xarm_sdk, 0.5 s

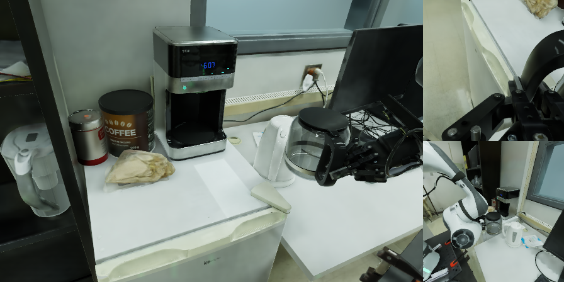R 373 -36 283, 51 67 -54, 82 -56 9, 16. Camera 163 500 657, 66 -53 -54, -59 -80 7
arm.set_servo_cartesian([373.0, -35.8, 282.8, 170.6, -56.9, 63.8])
arm.set_gripper_position(151)

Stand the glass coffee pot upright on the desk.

arm.set_servo_cartesian([348.9, -91.4, 257.2, 173.0, -59.5, 67.5])
arm.set_gripper_position(0)
